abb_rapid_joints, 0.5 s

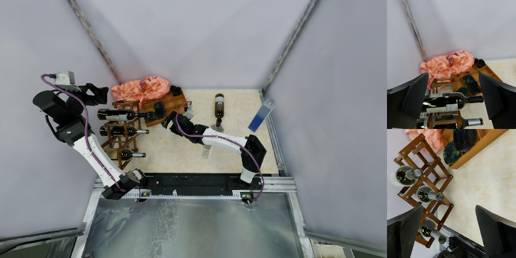R joints 61 100 80 -11 20 72, 287 136 228, 69 54 -49, -4 -64 -77, 87. L joints 41 67 96 -28 46 0, 310 409 508, 100 -9 0, -9 -100 0, 86. Camera -140 -20 973, 47 2 -88, 1 -100 -2
T_ROB_R: MoveAbsJ [60.8,99.5,80.0,-10.9,20.1,71.5], vmax, fine, tool0;
T_ROB_R: g_MoveTo 87.0;
T_ROB_L: MoveAbsJ [41.2,67.2,95.5,-27.8,46.0,-0.3], vmax, fine, tool0;
T_ROB_L: g_MoveTo 86.4;

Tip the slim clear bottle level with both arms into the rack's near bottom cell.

T_ROB_R: MoveAbsJ [60.6,89.6,82.4,-30.8,25.6,61.9], vmax, fine, tool0;
T_ROB_R: g_MoveTo 86.7;
T_ROB_L: g_MoveTo 86.7;
